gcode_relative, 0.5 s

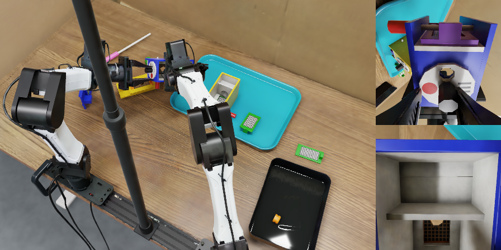R 437 199 148, 50 56 -67, -61 -32 -73, 70. L 367 239 177, 71 -61 -35, 63 33 70, 35. Camera -259 -285 1067, 48 29 -83, 51 -86 -1

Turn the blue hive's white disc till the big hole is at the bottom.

T1 G91 G1 X0.3 Y-0.2 Z0.1 A0.1 B0.1 C0.2 S28.4
T2 G91 G1 X-10.9 Y12.1 Z18.6 A0.9 B-2.3 C-0.7 S36.2
